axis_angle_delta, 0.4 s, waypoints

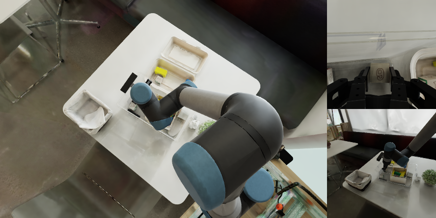R 588 69 44, 33 -16 -93, 22 -94 24, 28. Camera 274 197 945, 19 -16 -97, -64 -77 0

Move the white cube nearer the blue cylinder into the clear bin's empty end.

position: 0.0 -0.1 0.0; rotation: 0.60 0.61 -0.52 0.1; gripper: 4.2
